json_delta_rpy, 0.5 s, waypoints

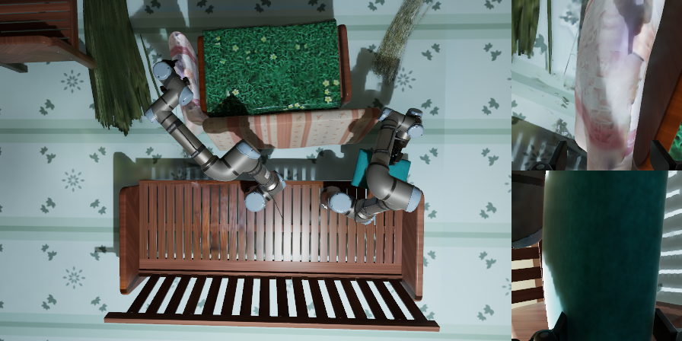R 230 -546 144, -81 16 -56, 55 -11 -83, 73. L 606 632 349, -1 7 -100, 35 -93 -7, 76. Camera 219 167 1898, -2 4 -100, 0 -100 -4

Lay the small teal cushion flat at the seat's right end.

{"right": {"position": {"x": -126.3, "y": 5.6, "z": -72.1}, "rotation": {"roll": 1.2, "pitch": 5.6, "yaw": 10.4}, "grip": 0.42}, "left": {"position": {"x": 74.1, "y": -10.3, "z": -56.8}, "rotation": {"roll": -0.4, "pitch": 0.6, "yaw": -9.7}}}
